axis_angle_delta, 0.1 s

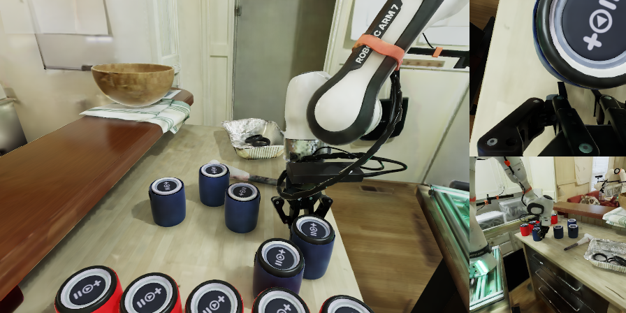R 419 167 31, -17 26 -95, 85 53 0, 22. Camera 372 624 440, 38 -80 -45, -89 -45 4

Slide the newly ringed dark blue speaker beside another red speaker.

position: -2.9 2.6 0.4; rotation: -0.17 -0.30 -0.94 2.1; gripper: 2.2
